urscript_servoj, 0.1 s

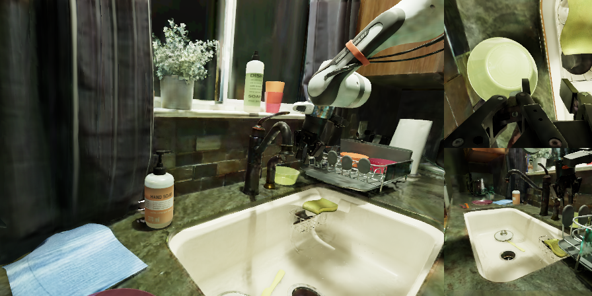R joints 9 11 -19 -123 7 147 -96, 612 -102 118, 23 -4 -97, -96 15 -23, 39. Camera 126 600 296, 81 -55 -19, -55 -83 6
servoj([0.1645, 0.1925, -0.3326, -2.1495, 0.1272, 2.5726, -1.6793])
rq_move(143)

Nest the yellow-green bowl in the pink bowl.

servoj([0.1677, 0.2252, -0.3198, -2.1584, 0.1388, 2.6212, -1.6810])
rq_move(144)
